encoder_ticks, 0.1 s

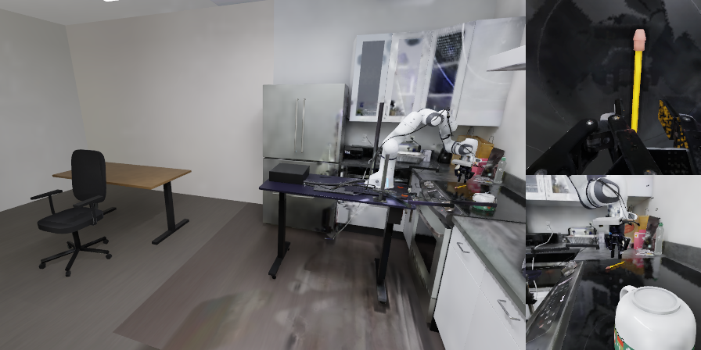R joints -1 32 20 -110 -17 139 -17, 588 194 52, -2 -2 -100, -72 69 0, 40. Camera -268 -2271 687, -32 91 -27, 94 33 0
2038,2415,2277,797,1852,3625,1851,40

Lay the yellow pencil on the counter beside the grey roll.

2045,2445,2271,811,1843,3654,1857,40
